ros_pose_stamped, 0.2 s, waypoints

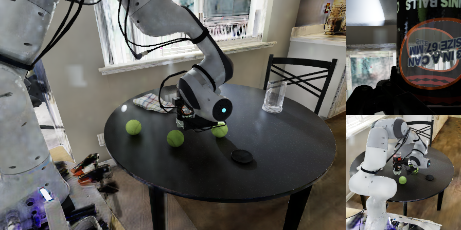R 605 25 138, 41 87 -27, -90 44 3, 73. Camera 10 -572 490, 59 67 -46, 74 -67 -4
pose: {position: {x: 0.6054, y: 0.0252, z: 0.1377}, orientation: {x: -0.413, y: 0.680, z: 0.333, w: 0.506}}
gripper: {position: 0.0728}

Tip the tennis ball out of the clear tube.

pose: {position: {x: 0.6069, y: 0.0218, z: 0.1346}, orientation: {x: -0.414, y: 0.676, z: 0.319, w: 0.520}}
gripper: {position: 0.0323}
